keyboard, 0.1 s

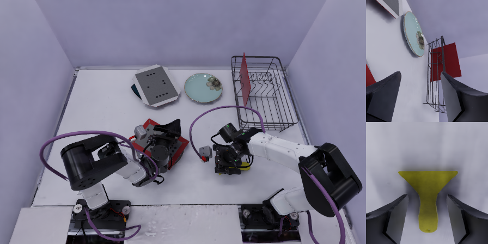R 191 839 305, -25 97 0, -2 0 100, 56. L -31 732 431, 6 6 100, 34 -94 4, 59. Camera 855, 1 85 52, 100 -1 0

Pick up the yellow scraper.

R> x1
